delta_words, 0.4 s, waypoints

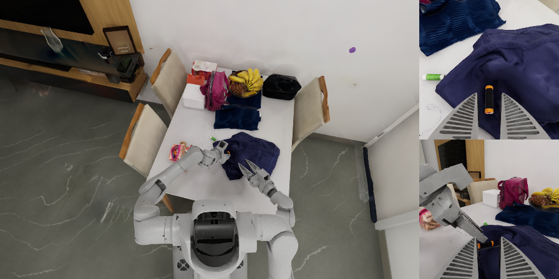R 207 1175 541, -50 30 81, 85 0 53, 38. L 111 1254 648, 36 79 49, 81 0 -58, 38. Camera 1330, 1 86 52, 100 -1 0

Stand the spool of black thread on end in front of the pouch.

R right 0 tipaway 0 open 2 L left 1 away 1 tipaway 0 open 1
